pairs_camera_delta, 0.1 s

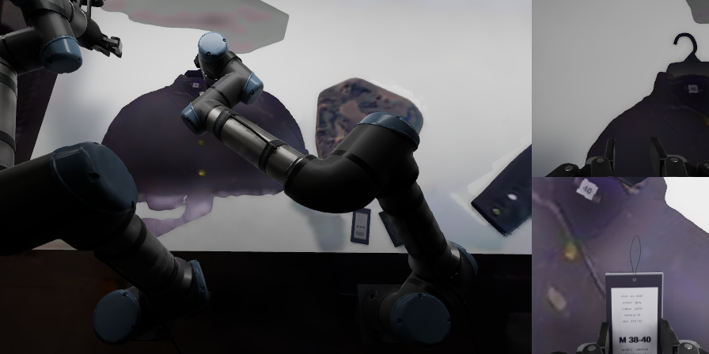R -157 -265 1053, -8 20 98, 91 -39 15, 47. L -458 -373 898, 7 1 100, 98 16 -7, 34. Camera 978, 0 -35 -94

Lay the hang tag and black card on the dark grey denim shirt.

R: position x=-45 y=-36 z=+44 rotation rx=+1.1 ry=-2.4 rz=-6.6 grip=-10 | L: position x=-10 y=-55 z=+55 rotation rx=-1.6 ry=+0.3 rz=+2.5 grip=-1
